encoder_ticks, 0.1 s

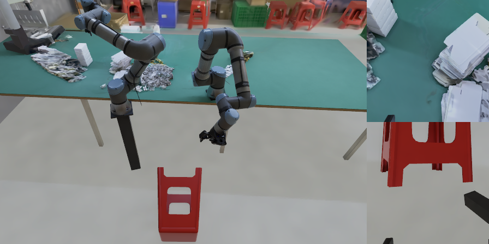R joints -274 -115 -103 -67 72 11, -500 -127 773, 28 29 -92, 17 92 34, 88. L joints -44 -54 -109 -85 70 42, 376 449 1165, 48 1 -87, 0 -100 -2, 87. Camera -1353 254 1838, 70 -18 -69, -25 -97 0
-1067,736,873,1286,2867,2170,88,1553,1437,804,1076,2847,2532,87

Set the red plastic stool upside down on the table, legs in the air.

-1186,563,951,1400,2923,2060,88,1553,1437,804,1076,2847,2532,87
